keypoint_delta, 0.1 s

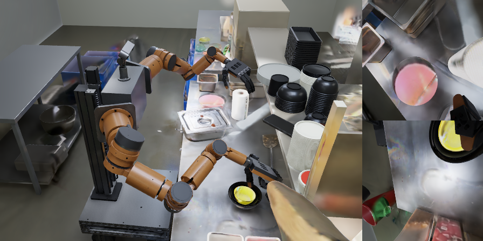R 368 1145 1079, -33 94 -10, -70 -17 69, 76, tips -96 -68 154, -120 -145 155, -97 -166 151, -37 -90 42, -19 -109 34. L 383 1081 2005, -12 99 6, 98 13 -14, 144, tips -94 50 165, -176 202 122, -152 225 120, -37 90 43, -19 109 34. Base. Camera 1324, 0 56 83, 100 0 0

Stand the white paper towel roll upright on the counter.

R500500500497499503503500497t500499499i500500500m500500500r500500500l500500500 L523501522504501514489496485t500499500i496503495m496504495l500500500 B500500500
